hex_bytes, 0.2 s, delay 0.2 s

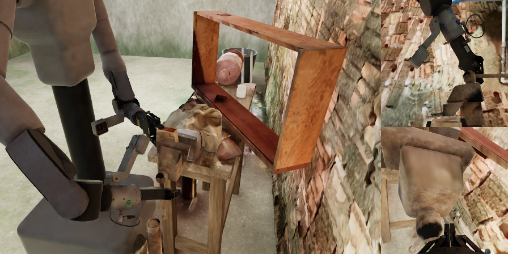R -38 518 551, 67 49 56, 74 -35 -58, 0. L -91 419 686, 57 -3 -82, 2 100 -2, 50. Camera 516, 0 50 87, 100 0 0

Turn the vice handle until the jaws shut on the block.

80B6AB788862800800FFF8037F280480480480580A
